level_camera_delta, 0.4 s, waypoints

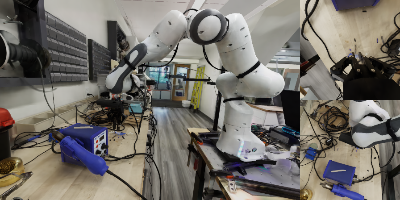R -185 305 667, -3 100 -3, -93 -2 37, 23. Camera 361, 1 19 98, 100 -5 0

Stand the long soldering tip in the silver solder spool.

R488533478504498497499
